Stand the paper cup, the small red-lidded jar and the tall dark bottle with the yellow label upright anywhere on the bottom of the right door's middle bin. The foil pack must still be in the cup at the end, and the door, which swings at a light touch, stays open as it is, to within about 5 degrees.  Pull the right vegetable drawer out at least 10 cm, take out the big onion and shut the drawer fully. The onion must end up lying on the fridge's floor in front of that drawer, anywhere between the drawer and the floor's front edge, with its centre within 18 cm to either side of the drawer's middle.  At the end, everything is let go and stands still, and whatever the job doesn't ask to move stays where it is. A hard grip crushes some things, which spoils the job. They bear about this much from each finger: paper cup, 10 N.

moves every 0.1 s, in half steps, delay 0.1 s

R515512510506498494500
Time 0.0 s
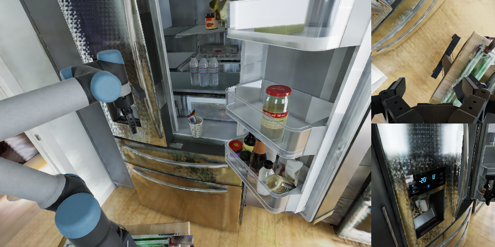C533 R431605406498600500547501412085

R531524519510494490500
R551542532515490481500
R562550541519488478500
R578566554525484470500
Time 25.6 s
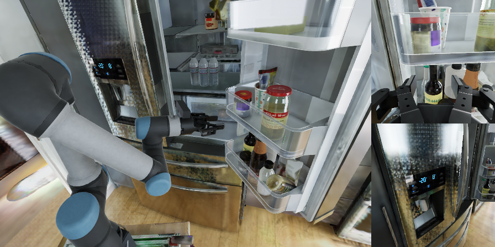C533 R522605397595518527527500404053

R527584510502504492500
R522560510503504495500
R512524507
R504508505
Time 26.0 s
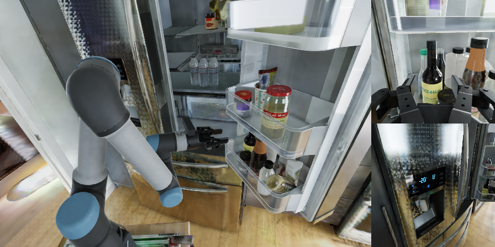C533 R526618398596514524525500403053

R500496500
R500496500
R500496500
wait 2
R518502505
R534506509
R565516519
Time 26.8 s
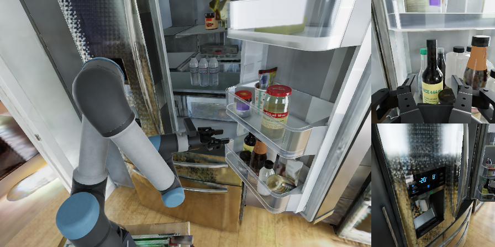C533 R528618399596514524524501403053

R585522524
R598524529
R598524526
R593522526
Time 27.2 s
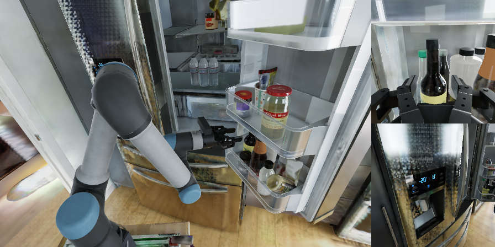C533 R545621404596513524525501403053

R588520523
R572514519
R557512513
R531510506
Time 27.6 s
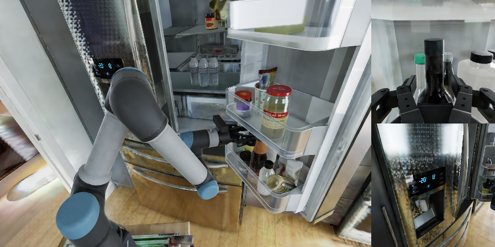C533 R558623407596513524525501403053

R513508500
R501508498
R501508498
R501506498
R501506498
R501504498
R500504500
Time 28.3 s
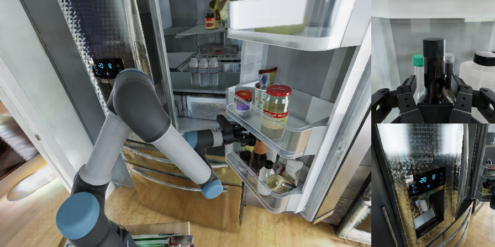C533 R560623408596514524525501403053

hold
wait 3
R500500500498500499472
R500500500498500499472
R500500500500500500473
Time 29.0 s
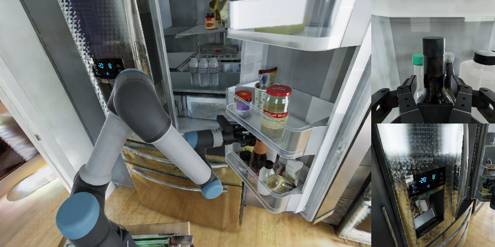C533 R560624408596514524524500403048

R500500500500500500482
R500500500500500500483
R500500500500500500483
hold
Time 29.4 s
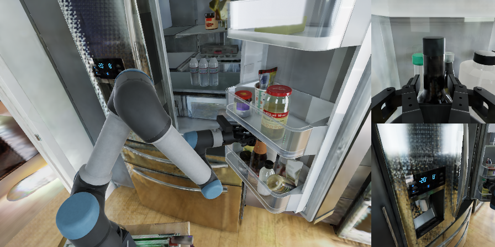C533 R560624408596514524524500403042

hold
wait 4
R495492509499496502490
R489484517499492502490
R476484528499486502490
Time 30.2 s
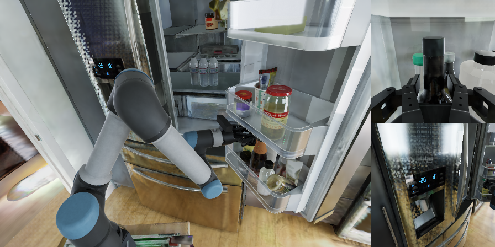C533 R560623409595515526526500404042

R466486534499482497490
R452490526499482481490
R443490512500486466490
R442492498501492457490
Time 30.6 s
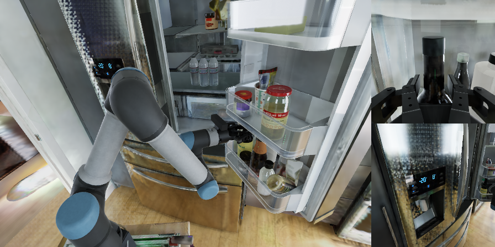C533 R553623413593510535535498406042

R447496492501496457490
R453494495494496456490
R454492500489496458490
R461484513480496462490
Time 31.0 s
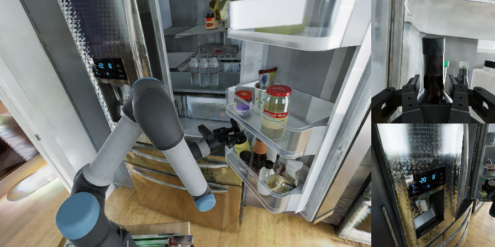C533 R543623413590484539537484408042

R467480523474498468490
R475472537467498473490
R479470543464500478490
R474458547462500482490
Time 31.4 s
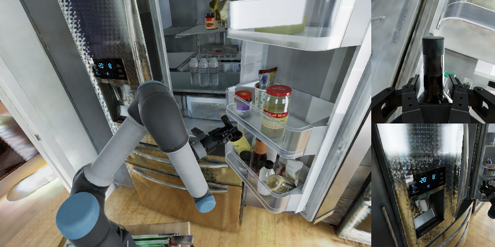C533 R538620417587477544534464413042

R466450550463500484490
R455442541470500488490
R448440533480500491490
R441438520491502495490
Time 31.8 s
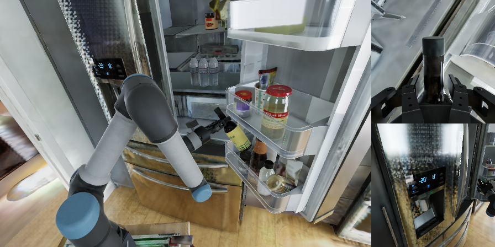C533 R532613426585481549531444423042

R440436515
R436440504503502499490
R434442496504502500490
R432448483506502501490
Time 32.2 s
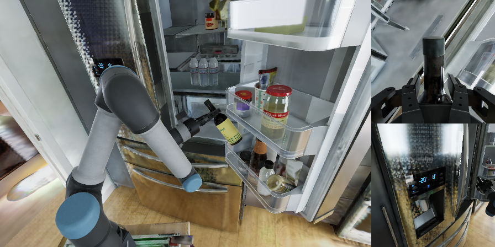C533 R520603428586482548530443424042

R432450474507502504490
R440448463509500505490
R447442455511500506490
R469426451511500504490
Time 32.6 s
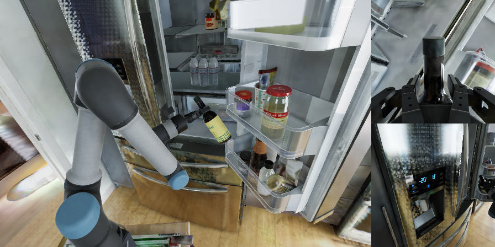C533 R510597423587483547532447422042

R483412452511498506490
R499396452511496506490
R502392451511496506490
R509386450511496506490
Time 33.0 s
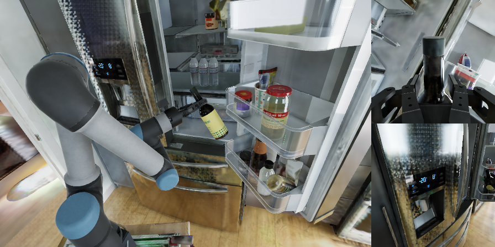C533 R507582415587485547536454419042

R511384451510496507490
R515378451510494507490
R515372451511494506490
R520368451511494506490
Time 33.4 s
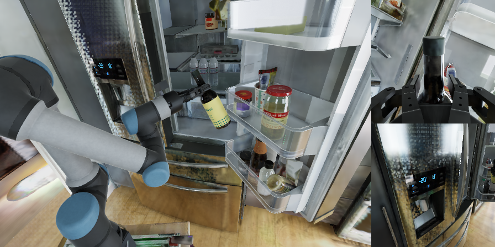C533 R510563406586488549542461418042

R520366451511494506490
R521368452509494505490
R520372454509494505490
R517394461507496504490
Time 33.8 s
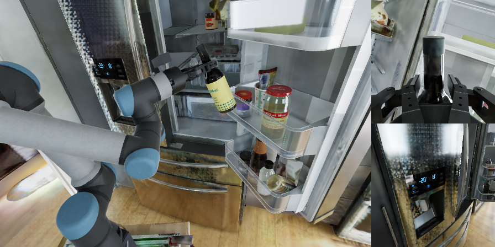C533 R515541397585489552547469417042

R512414470505496503490
R508432477504498502490
R507434479504498502490
R502456488
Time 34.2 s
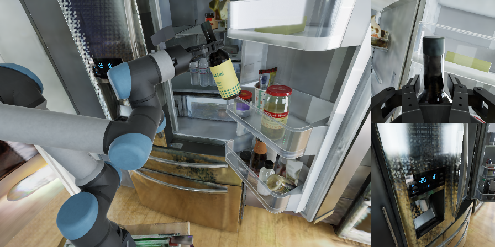C533 R518527392584491554550474418042

R498476495
R494490499
R494490499
R496490500
R496492500
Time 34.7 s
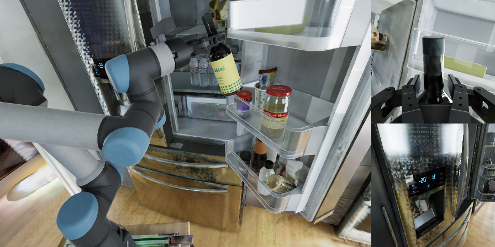C533 R519524391584491554550475417042

R496494500
R497496501
hold
hold
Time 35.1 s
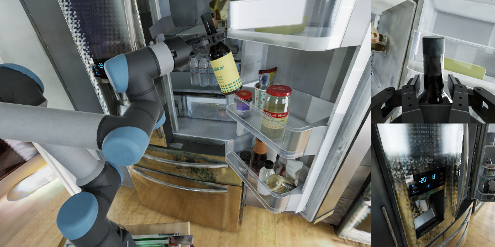C533 R518523391584490554550474417042

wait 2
R511504506497498494490
R523508512493494487490
R543522521488490480490
R555534528486488476490
R564550526487488477490
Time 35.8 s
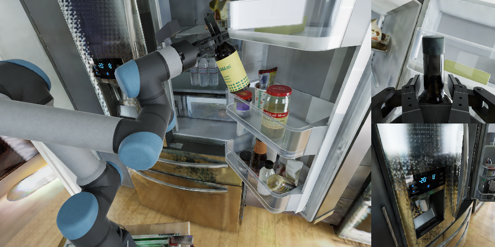C533 R523525393580486558551466421042

R561558522492488482490
R555568512498490492490
R549574506501490498490
R548576499508498507490
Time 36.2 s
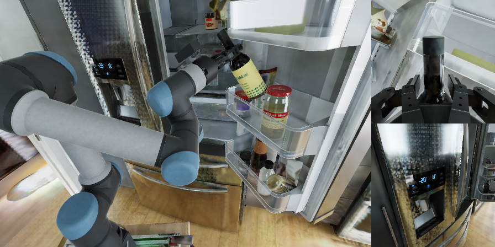C533 R533536397574480564552457426042

R549576495512504511490
R551564489519518519490
R551554487522526523490
R544534485525532525490
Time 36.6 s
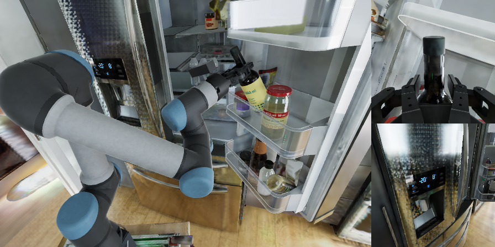C533 R543549395581481556549470419042

R537526486523532524490
R533518486522534526490
R530514487521534525490
R527510488519532524490
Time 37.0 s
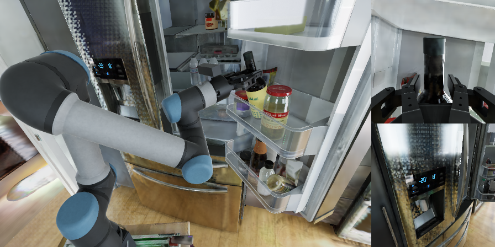C533 R549552393592487538536487408042

R525508488517530523490
R520512493509524525490
R515514497503518529490
R507520499497508521490
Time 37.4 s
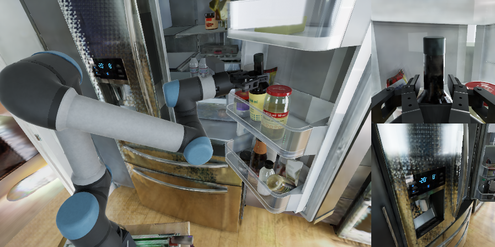C533 R554555391598500520520499402042

R502522501498504512490
R499514502500500504514
R500506500501500503512
R500502500500500500512
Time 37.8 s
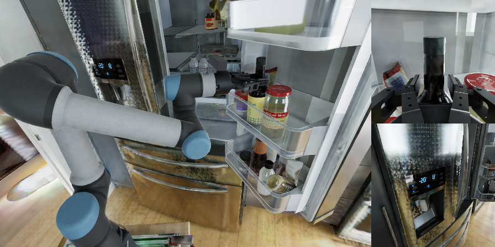C533 R554557391598508517517500401045

R500504500500500500505
R500504500
R502508501
R500504500
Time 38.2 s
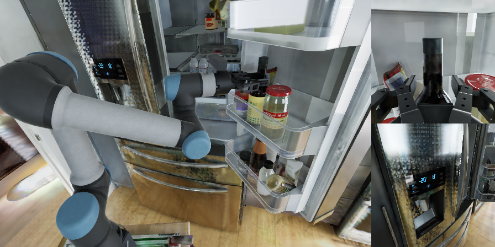C533 R554557391598508517517500402054

R500504500
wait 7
R483500498
R465500493
R436498488
R416498486
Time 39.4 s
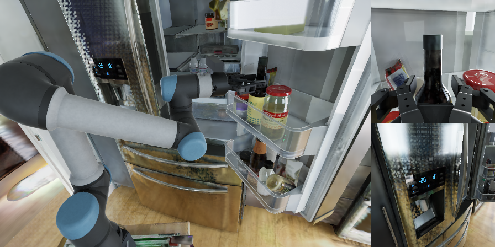C533 R550558390598508517517500402054

R400498482500496500500
R394502481499492502500
R382512474497476505500
R373522470498464508500
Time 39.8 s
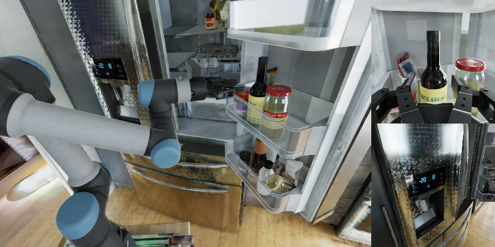C533 R533559387597510521521500402054

R380550498509458516500
R396574532521462525500
R422594572532472533500
R441596584536480533500
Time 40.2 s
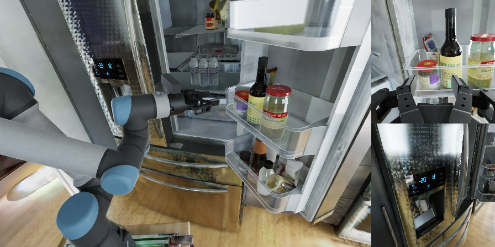C533 R512570389587518545544511411054

R459600601540486535500
R465600602542488536500
R471600607541492538500
R473598608541494538500
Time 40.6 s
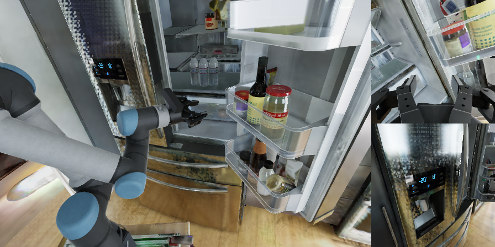C533 R504588407578524558545543422054

R478598611541496538500
R480596612542496536500
R483592614540494535500
R484588617540494535500
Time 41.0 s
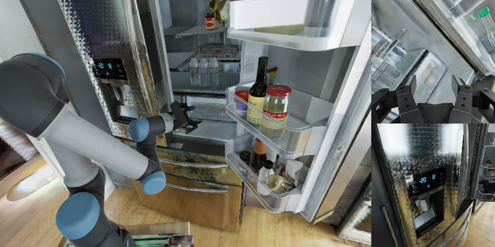C533 R500607427570525567534571438054

R488584619541494534500
R490582622539494533500
R496576625537492532500
R499572632536490531500
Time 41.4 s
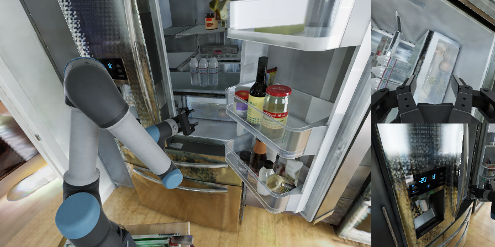C533 R498622449562521576518590460054

R508558636534490525500
R515548640531488522500
R525534641529488518500
R530532642524490518500
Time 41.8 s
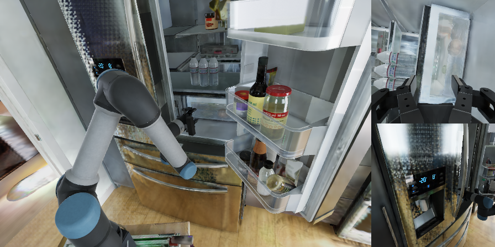C533 R499633474553514584505598481054

R538524639520492513500
R544520640515494510500
R556514635509496505500
R562510632
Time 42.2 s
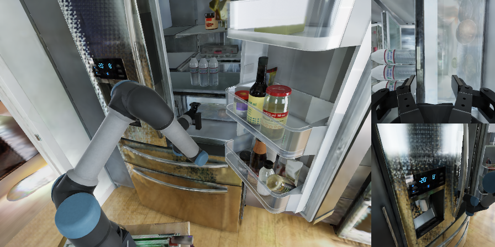C533 R507637499548508587497600493054

R556504610
R547502594
R533502566
R526502548
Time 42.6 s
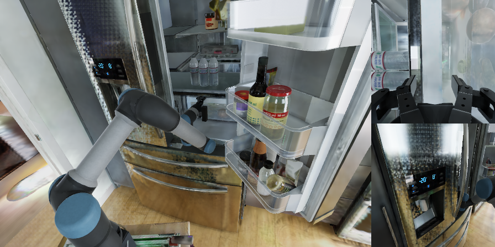C533 R517638520548507588497600494054

R513502523
R505502512
hold
hold
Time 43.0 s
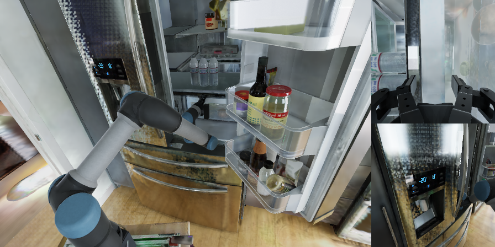C533 R519638523548507588497600494054

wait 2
R499502497500500500467
R497502496500500500467
R498500495500500500468
R498498495500500500483
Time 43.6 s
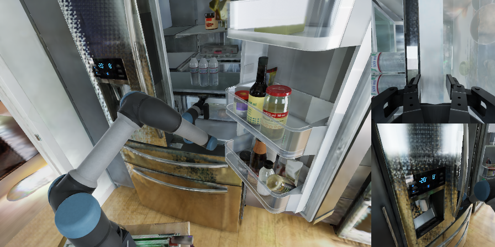C533 R519638523548507588497600494036

R497498489500500500488
R496498486500500500488
R491498470499500502488
R487498461
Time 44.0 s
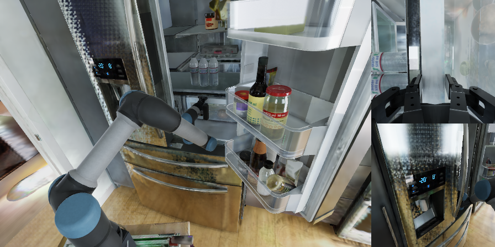C533 R518638521548507588497600494034

R477498437
R473498424
R467496407
R463496400
